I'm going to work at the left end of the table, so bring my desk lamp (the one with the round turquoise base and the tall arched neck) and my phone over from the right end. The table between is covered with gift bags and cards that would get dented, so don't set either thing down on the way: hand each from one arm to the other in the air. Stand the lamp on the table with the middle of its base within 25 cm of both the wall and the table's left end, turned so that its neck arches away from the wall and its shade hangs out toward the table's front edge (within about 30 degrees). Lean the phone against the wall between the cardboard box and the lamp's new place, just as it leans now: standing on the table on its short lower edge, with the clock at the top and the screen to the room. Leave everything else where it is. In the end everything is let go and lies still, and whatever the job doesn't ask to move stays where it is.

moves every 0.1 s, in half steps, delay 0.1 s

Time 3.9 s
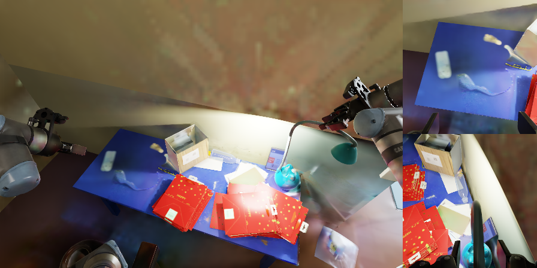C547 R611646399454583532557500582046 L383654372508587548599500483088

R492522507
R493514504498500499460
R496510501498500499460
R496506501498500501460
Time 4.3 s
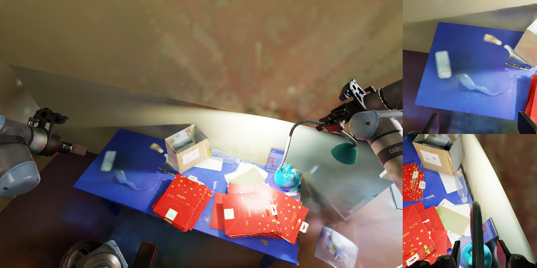C547 R610649400454583532557500582046 L383654372508587548599500483088

hold
R499500498500500500460
R499498498500500500475
R499498498500500500485
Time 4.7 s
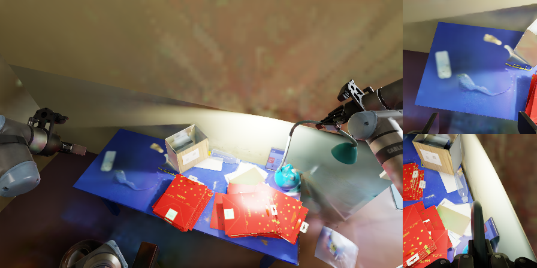C547 R610650400454583532557500582014 L383654372508587548599500483088

R501498498500500500485
R501498498500500500485
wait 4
R501480496
R500464494
R500430487
R500396485
R498366480
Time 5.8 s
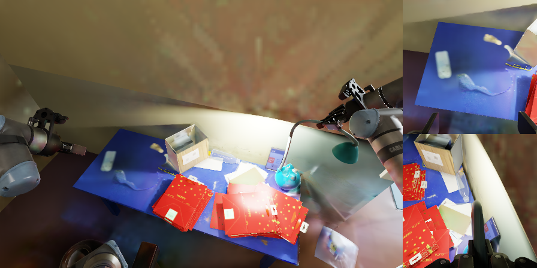C547 R609647399454583531557501582014 L383654372508587548599500483088

R497346476
R497340474
R497340474
R497362476
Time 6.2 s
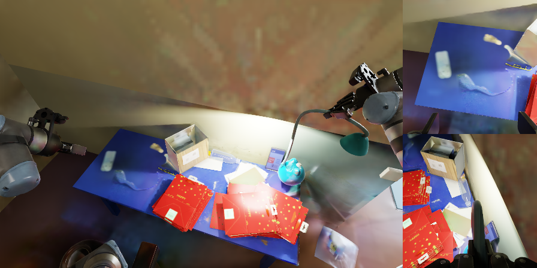C547 R609630397454583531557501582014 L383654372508587548599500483088

R498382480
R500418485
R501446489
R500468494
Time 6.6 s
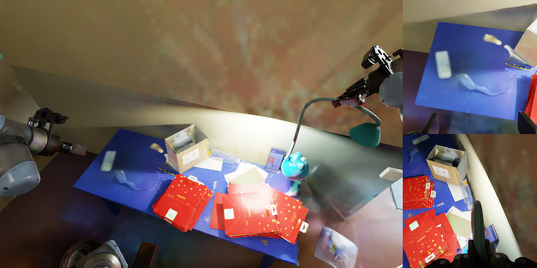C547 R609617395454583531557501582014 L383654372508587548599500483088

R501480498
R501488498
R502490499
R500494500
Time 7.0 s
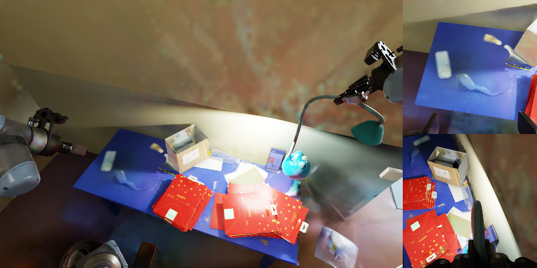C547 R609614394454583531557501582014 L383654372508587548599500483088

R500496500
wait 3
R494500502
R476504503498502499490
R450510506494504495490
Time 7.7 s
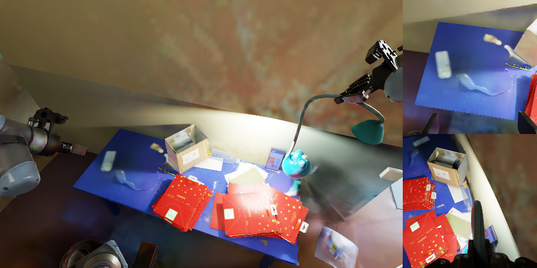C547 R609613394454583532557500582014 L383654372508587548599500483088

R413514509492508494490
R376520511489512491490
R339522512486516489490
R307524509486520487490
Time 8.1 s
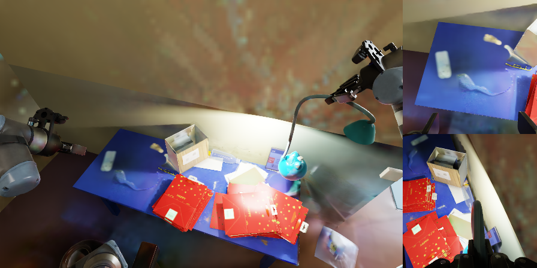C547 R600615395457585530559501581014 L383654372508587548599500483088

R277524501488524487490
R252520492492526486490
R233518476494530487490
R289512476497524490490
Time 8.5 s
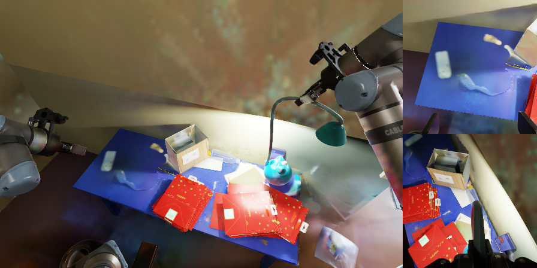C547 R574617396464589529566502575014 L383654372508587548599500483088

R281508464500524494490
R273504450505526494490
R249498432508528498490
R299498440506522498490
